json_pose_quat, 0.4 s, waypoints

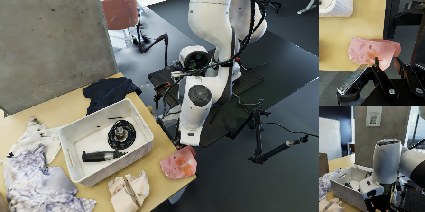R 422 271 161, 2 -1 -100, -99 -13 -2, 40. Camera 669 495 868, -28 -53 -80, -88 47 0
{"arm": {"position": [0.422, 0.271, 0.161], "rotation": [0.002, -0.753, 0.658, -0.012], "gripper": 0.040}}

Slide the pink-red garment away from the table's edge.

{"arm": {"position": [0.423, 0.283, 0.149], "rotation": [0.016, -0.765, 0.643, -0.019]}}
